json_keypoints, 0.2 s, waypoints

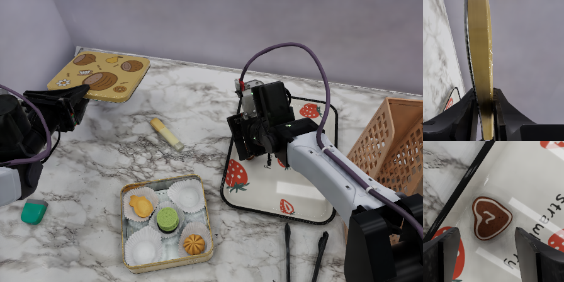R 498 -16 52, 53 35 -77, 56 -83 1, 57. L 471 358 190, 98 1 -20, 20 1 98, 12. Camera 49 -7 752, 53 10 -84, 19 -98 0
{"right": {"points": [433.4, -58.0, 144.8, 476.1, 15.9, 52.0, 519.1, -48.3, 52.8]}, "left": {"points": [353.3, 356.8, 213.5, 474.0, 358.5, 205.6, 467.7, 358.1, 174.2]}}

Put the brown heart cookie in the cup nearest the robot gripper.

{"right": {"points": [441.1, -60.9, 149.8, 485.5, 16.3, 60.6, 529.7, -47.3, 61.1]}, "left": {"points": [353.3, 356.9, 213.5, 472.9, 358.6, 199.7, 469.0, 358.4, 180.1]}}
